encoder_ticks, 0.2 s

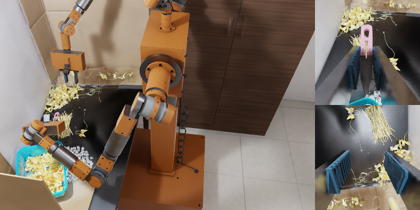R joints 26 110 -54 -67 -17 -43 134, 497 -17 210, 0 26 -97, 100 -1 0, 45. L joints -115 -74 105 -100 -67 88 47, 521 212 136, 12 -78 -61, -98 -18 4, 15. Camera -106 989 1196, 10 -67 -74, -99 -14 0
2346,3298,1437,1283,1852,1560,3578,45,744,1202,3244,908,1282,3053,2587,15

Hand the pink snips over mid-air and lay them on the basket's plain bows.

2342,3298,1439,1281,1851,1565,3574,45,832,1320,3113,932,1245,3037,2652,10
